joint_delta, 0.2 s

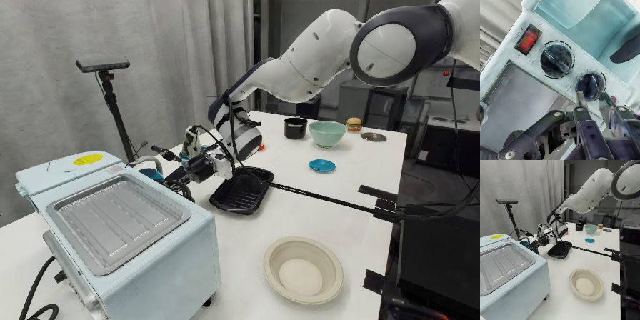R joints -1 60 -2 -76 95 105 95, 762 206 98, 26 95 -16, 57 -29 -77, 20. Camera 291 499 452, 50 -73 -46, -83 -55 -3

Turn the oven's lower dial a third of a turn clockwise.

R510509504514508523538499
